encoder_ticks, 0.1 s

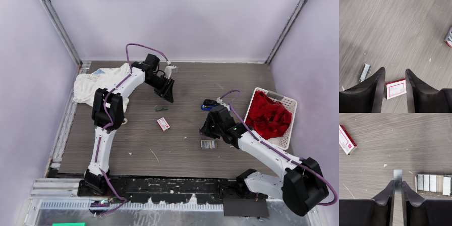R joints 31 66 37 -22 4 44, 241 -140 94, 57 28 -77, -10 -91 -41, 11. L joints -24 133 116 -51 43 16, 413 11 100, -2 -74 -68, -72 -45 52, 29. Camera -166 -1 948, 50 2 -86, 1 -100 -1
2403,2795,2470,1797,2090,2547,11,1779,3561,3369,1463,2537,2225,29

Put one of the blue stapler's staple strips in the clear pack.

2494,2831,2466,1671,2265,2464,7,1731,3586,3403,1388,2366,2423,30
